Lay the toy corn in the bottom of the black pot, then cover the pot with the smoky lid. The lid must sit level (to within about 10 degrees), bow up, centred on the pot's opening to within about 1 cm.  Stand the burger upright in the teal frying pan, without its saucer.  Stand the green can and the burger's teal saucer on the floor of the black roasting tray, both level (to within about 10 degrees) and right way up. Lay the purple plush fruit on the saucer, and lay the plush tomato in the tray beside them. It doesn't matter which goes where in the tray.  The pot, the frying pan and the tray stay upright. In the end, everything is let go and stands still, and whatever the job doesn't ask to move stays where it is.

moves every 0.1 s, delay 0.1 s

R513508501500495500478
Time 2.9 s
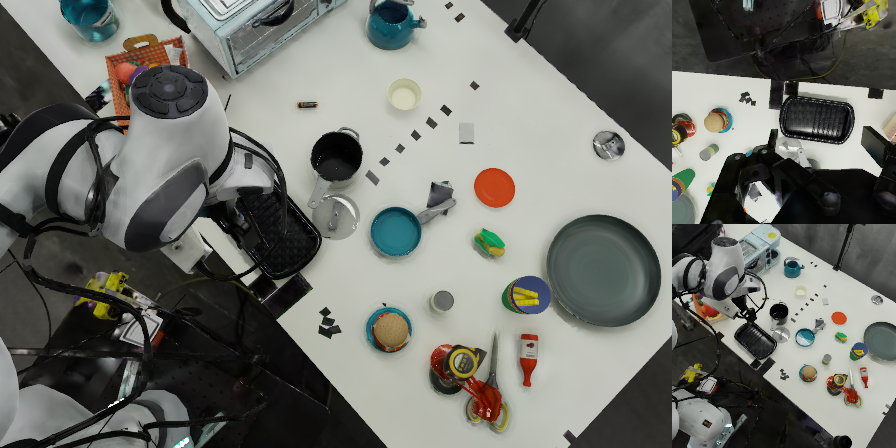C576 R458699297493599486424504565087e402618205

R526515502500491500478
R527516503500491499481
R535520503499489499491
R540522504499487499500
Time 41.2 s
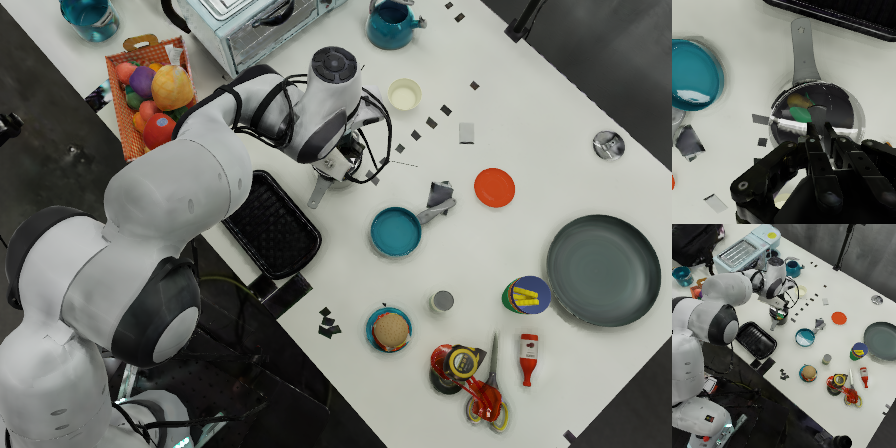C576 R501766354499600499415500553012e439644269

R503515504
R504514504
R505515505
R505516506
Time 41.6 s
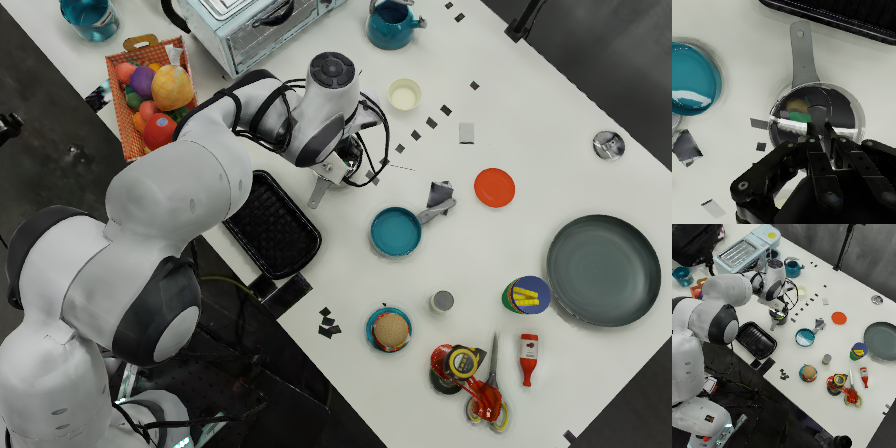C576 R500768353499600499415500553012e439645270

R505517506
R505517506
R505514506
R506511506
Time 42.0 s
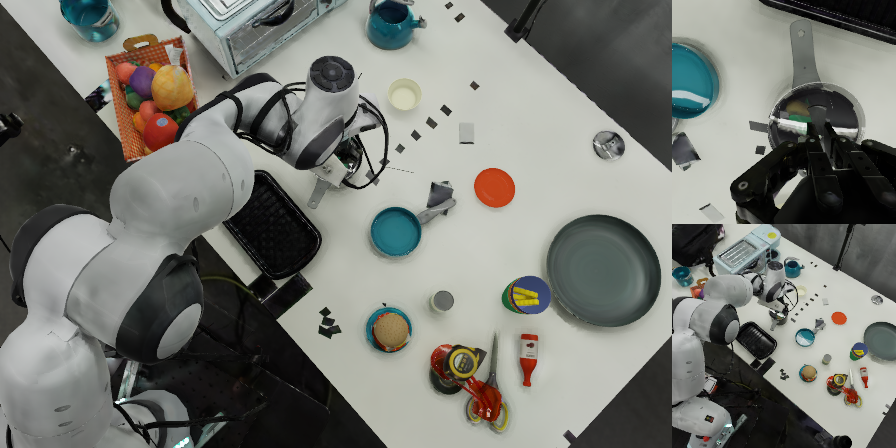C576 R500771353499600499416500554012e439645270

R506508507
R506507507
R505507507
R505507507
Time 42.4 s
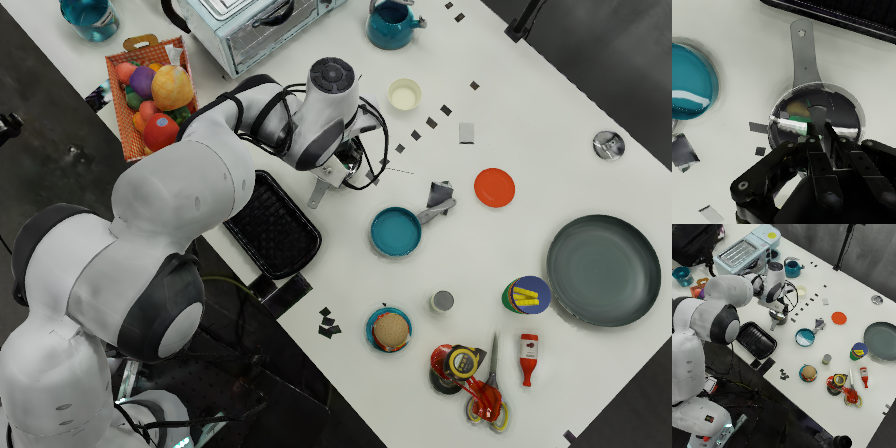C576 R500771353499600499416500554012e439646271

R505506506
R504505505
R504504504
R503504504
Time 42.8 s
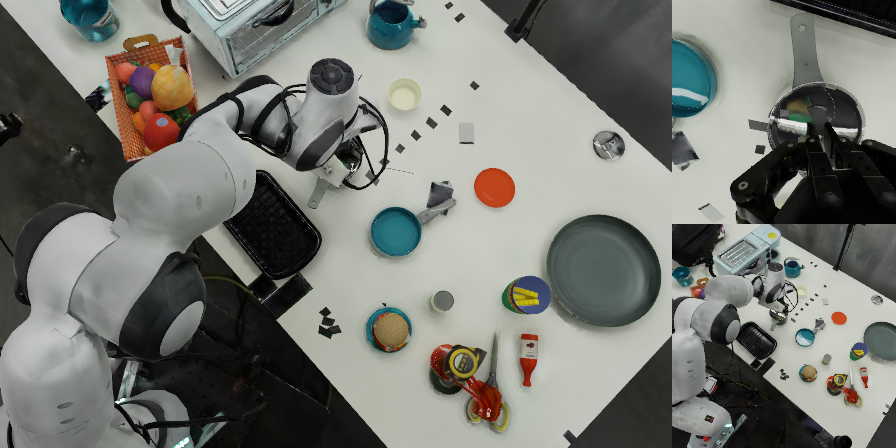C576 R501772354500600500416500554012e440646271

R502504502
R501504501
R501504501
R501504500
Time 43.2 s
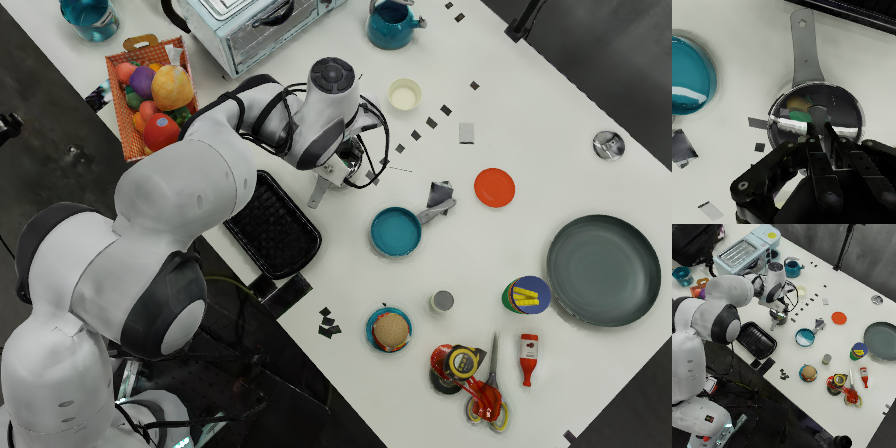C576 R501772354500600500415500553012e440647271

R501504500499501500540
R501504500499501500540
R501504500499501500540
R500502499499500500540
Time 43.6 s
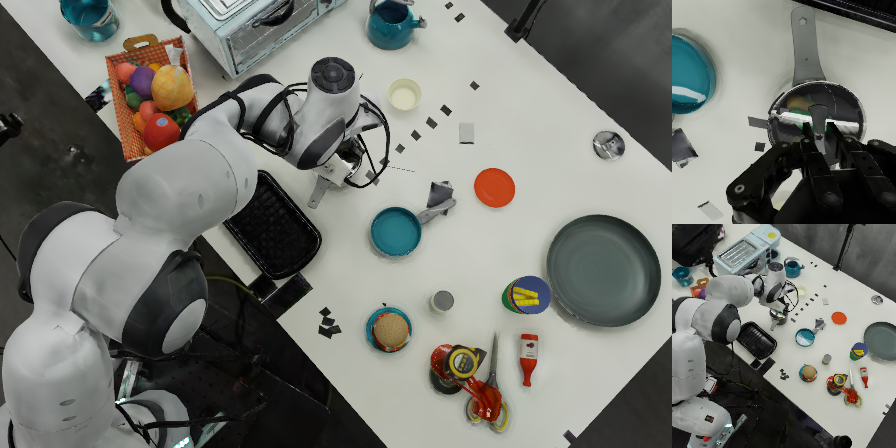C576 R502772355500600500416500554026e440647272

R498502499499500500540
R497501499499500500540
R497500499499500500540
R497499499499500500532
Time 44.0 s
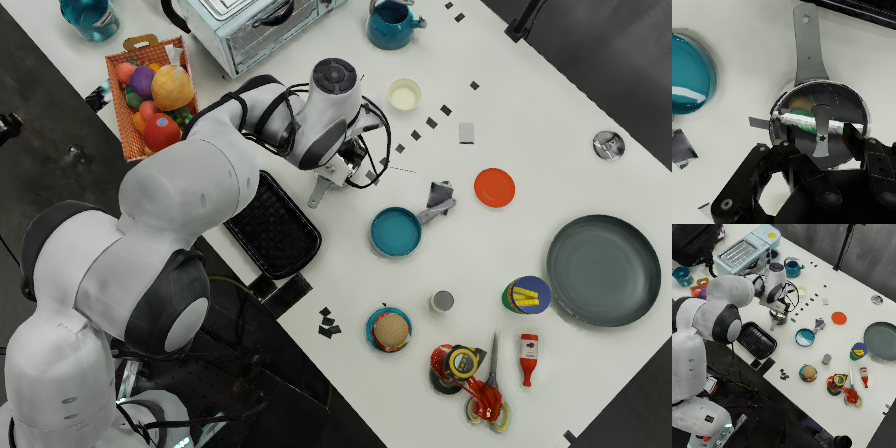C576 R502774354500600500416500554059e440648272

R498496500500500500523
R499494500500500500515
R500494500500501500506
R500494499
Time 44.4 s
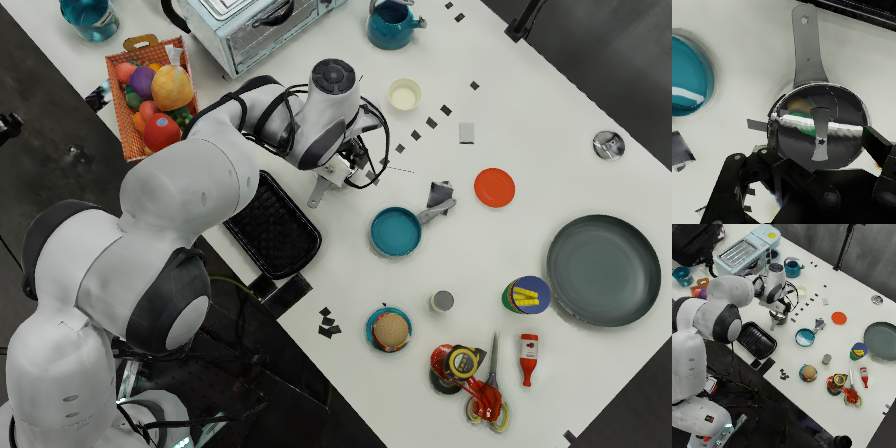C576 R501774355500600500415500553087e440648272

R499495498
R499496498
R499496497
R499497497
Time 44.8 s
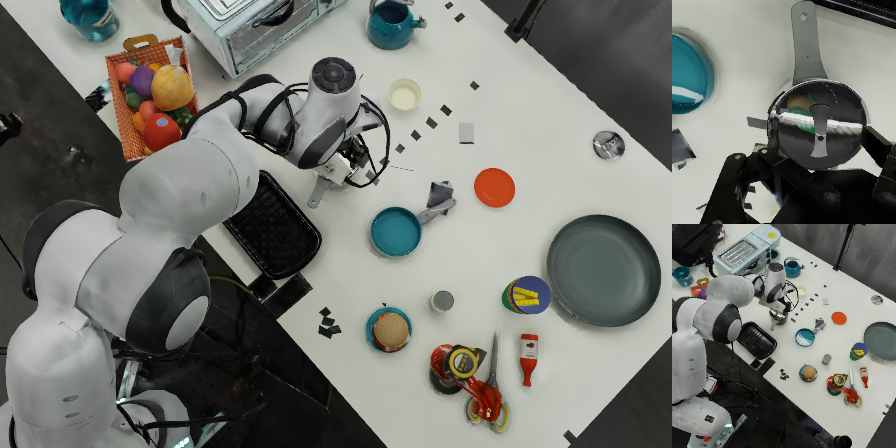C576 R502774355500600500416500554087e440648272

R499498496
R499499497
R500485495
R501471493
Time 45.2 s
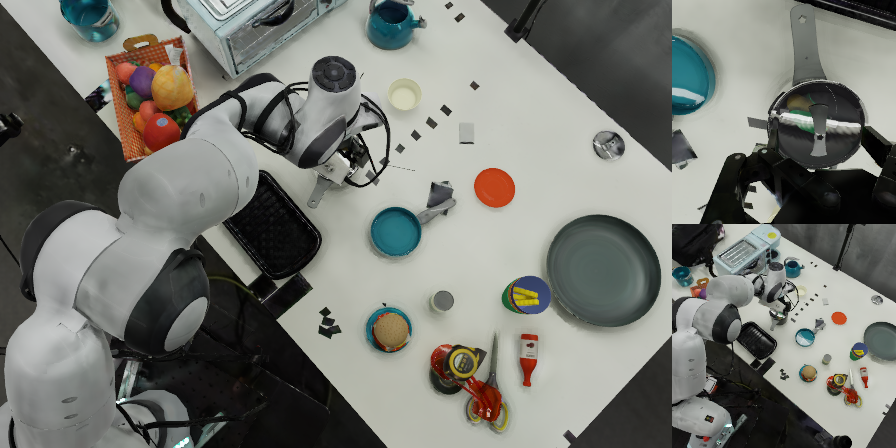C576 R501773355500600500416500554087e440647272

R505467481
R509468468
R510476460
R511487452
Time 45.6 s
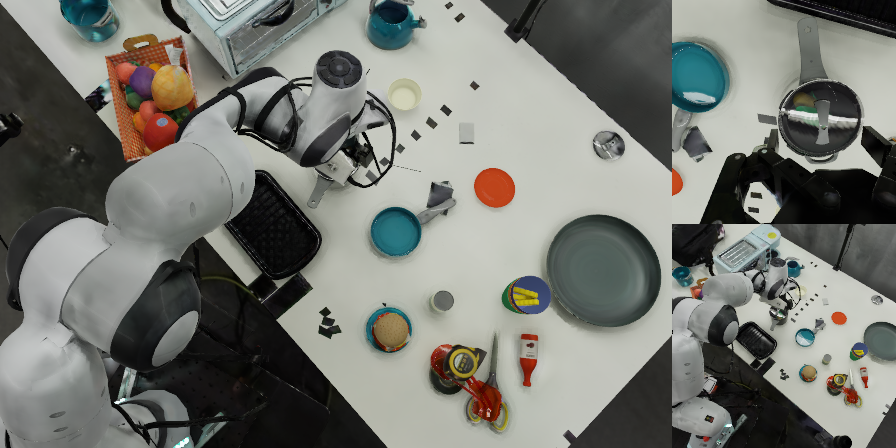C576 R504763350500600500417500556087e439642267

R512496448500498500500
R514501447
R515503448501498499500
R516504450501498498500
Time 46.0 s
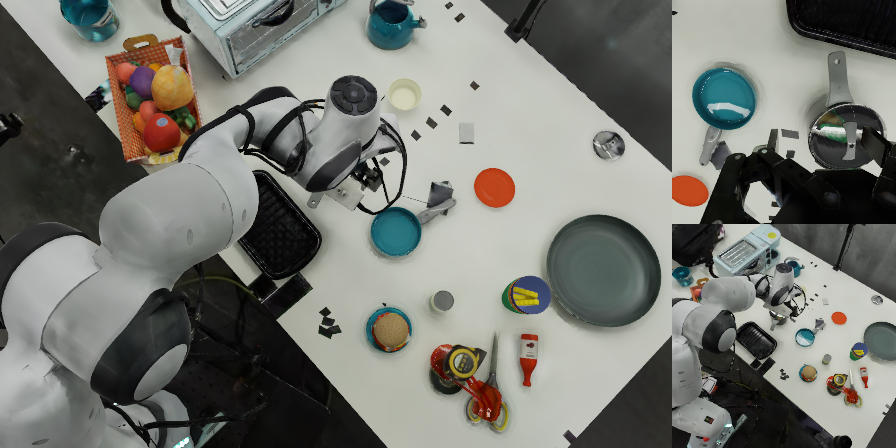C576 R508762337498600498418499557087e439638261

R515504451502498497500
R515504452502498497500
R515504451502498497500
R516503451502498497500
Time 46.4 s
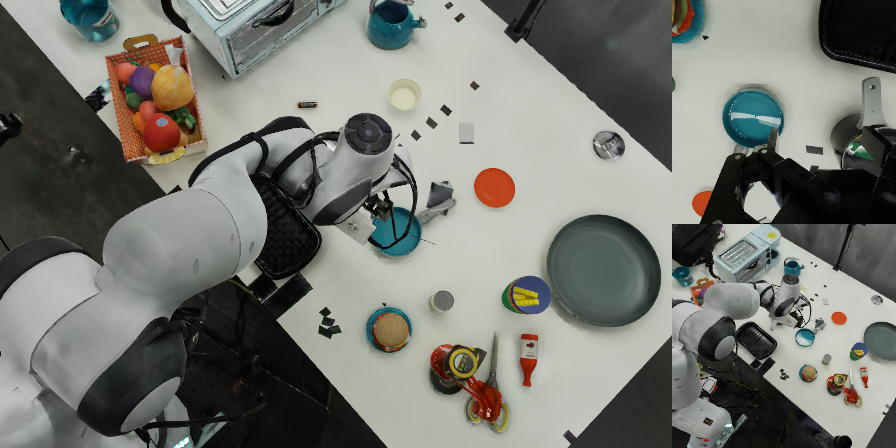C576 R513763321498600498419499559087e440634255

R517503451502498497500
R517503452502498498500
R516503452502498498500
R516503453502498497500
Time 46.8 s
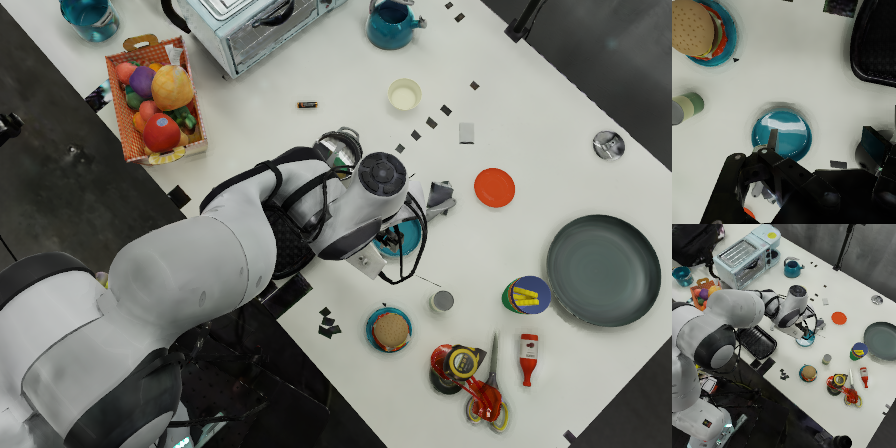C576 R518764306497600498420499560087e441631250

R516503454502498497500
R516503454502498497500
R517502454502498497500
R517502454502498497500
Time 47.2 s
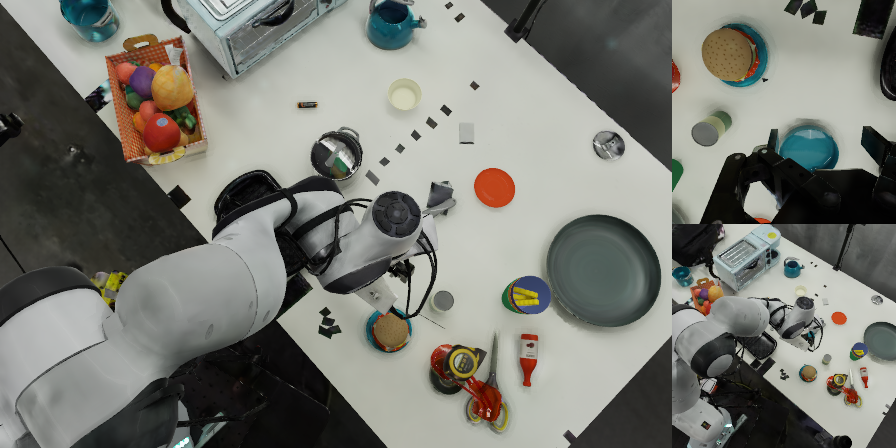C576 R522765292498600498420499561087e442629245

R517503454502498497500
R517503454502498497500
R516503457502498498500
R515503463502498498500
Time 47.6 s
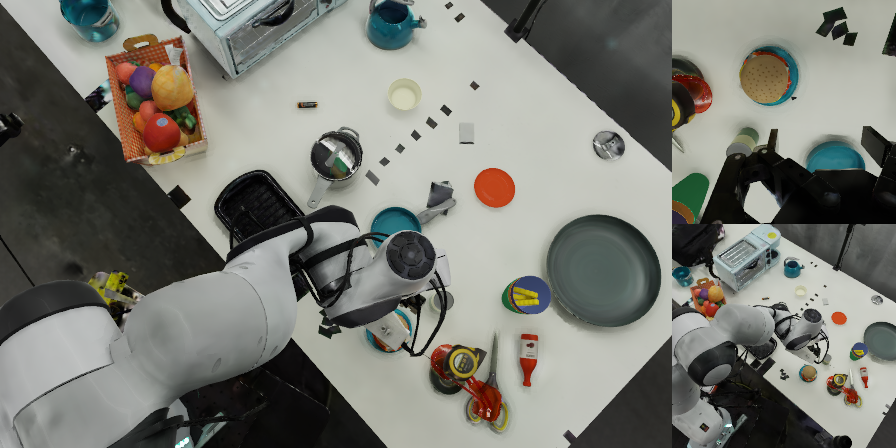C576 R526766279498600498421499561087e443628242

R511501477502498497500
R509501482502498497500
R508501486503498497500
R508502485503498497500
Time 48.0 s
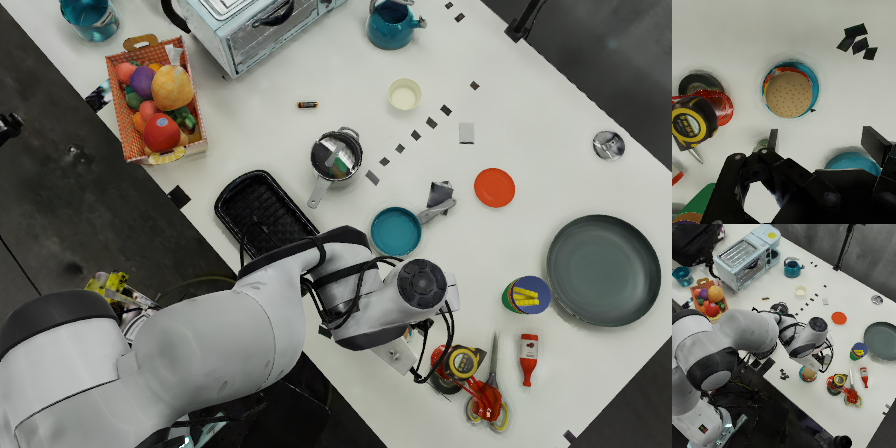C576 R529766271497600498421499562087e444628239

R509502485502498497500
R508501487502498497500
R507501489502498497500
R507501490502498497500
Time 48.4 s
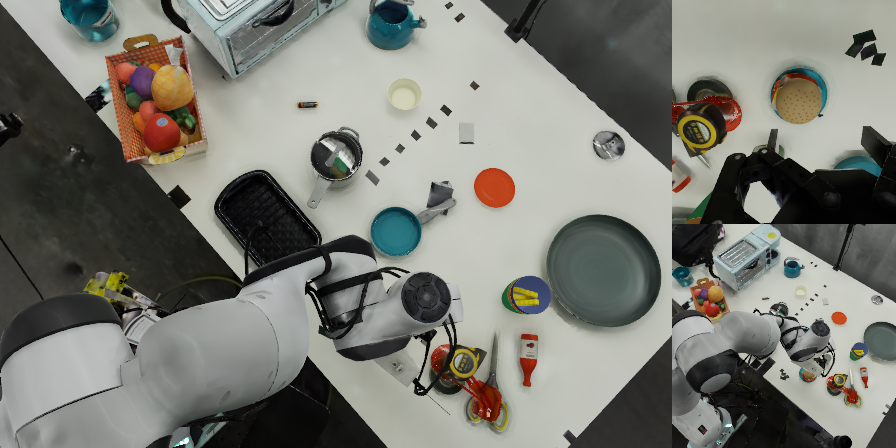C576 R530767267497600498422499562087e444628238

R507501490502498497500
R507501490502498497500
R507501492502498497500
R506501494502498497500
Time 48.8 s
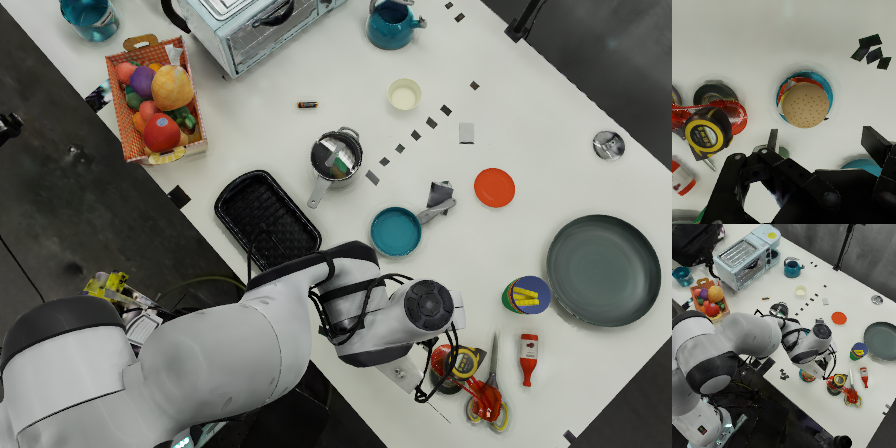C576 R531767264497600498422499562087e445628238

R505501497502498497500
R505501498502498497500
R505501499502497497500
R503501499502498498500
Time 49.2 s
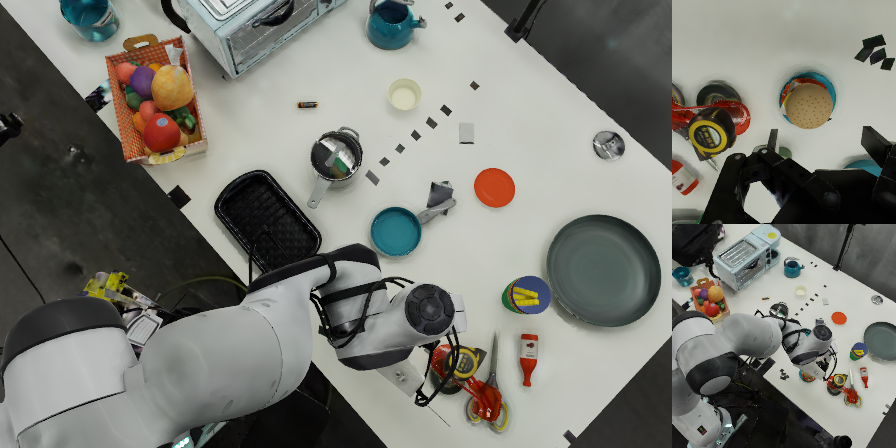C576 R532767263498600498421500562087e445628237

hold
hold
R500499502
R500499502
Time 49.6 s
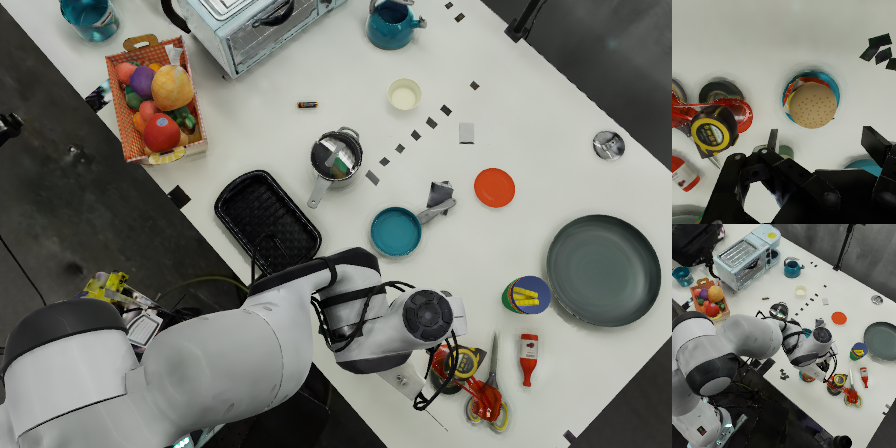C576 R532767262500600499421500561087e445628237

hold
hold
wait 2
R497512497
R494524495
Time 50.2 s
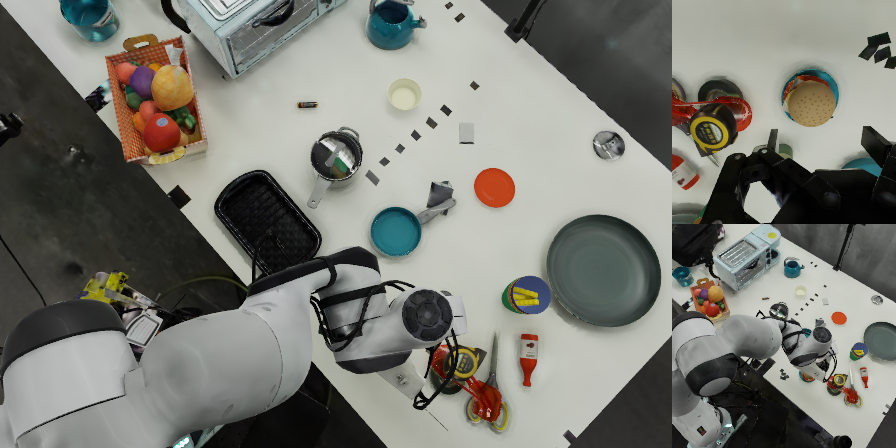C576 R532767263500600500420500561087e445628237

R493534494
R495539494
R499538495
R502534497
